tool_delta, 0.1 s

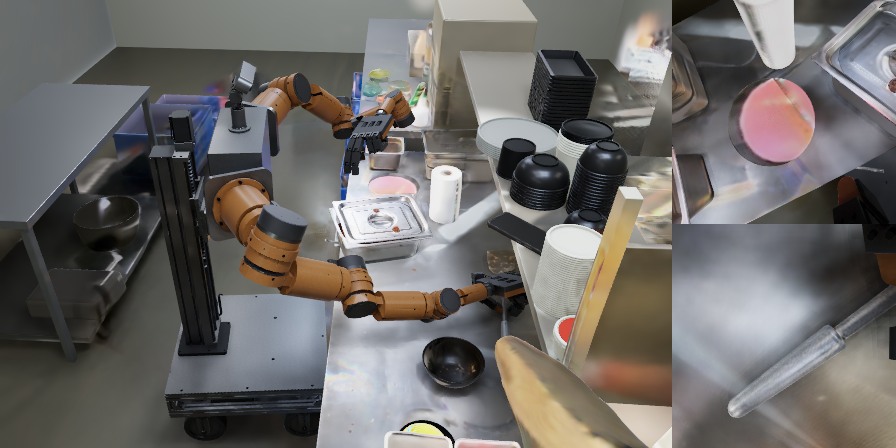R 557 1314 1423, 9 98 -16, -99 11 6, 12, tips -98 -83 139, -93 -108 140, -56 -105 131, -37 -90 43, -19 -109 35. L 110 1087 2015, 7 100 3, 18 1 -98, 151, tips -94 47 167, -184 208 115, -160 232 111, -37 90 43, -19 109 34. Base. Camera 1324, 0 56 83, 100 0 0

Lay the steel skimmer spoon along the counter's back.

R501499492500500500524t501505506i500497509m487478514r500500499 L500500500500500500500t500499500i501499501m500500500l500500500 B500500500
